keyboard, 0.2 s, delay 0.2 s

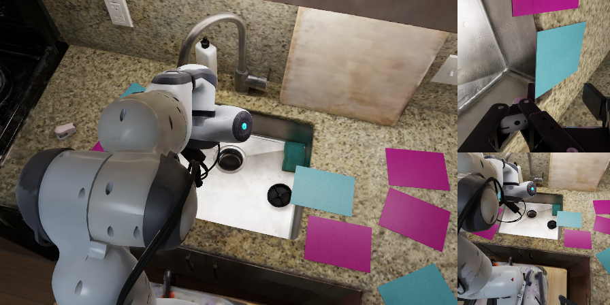R -162 932 597, -57 66 49, -58 -74 34, 52. Camera 1023, 0 89 46, 100 0 0

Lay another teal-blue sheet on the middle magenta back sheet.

> f1 z7
